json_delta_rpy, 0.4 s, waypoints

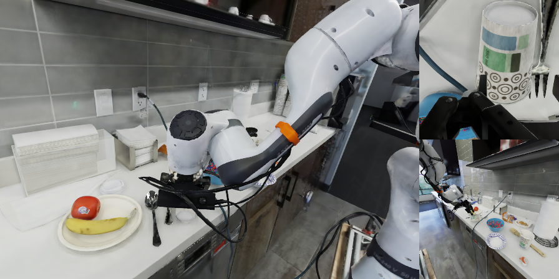R 549 211 104, 32 -40 -86, 78 63 0, 68. Camera 189 635 535, 52 -75 -40, -79 -60 11

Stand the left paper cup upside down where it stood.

{"arm": {"position": {"x": -8.6, "y": -6.1, "z": 0.7}, "rotation": {"roll": 0.4, "pitch": 0.9, "yaw": 0.0}, "grip": 0.76}}
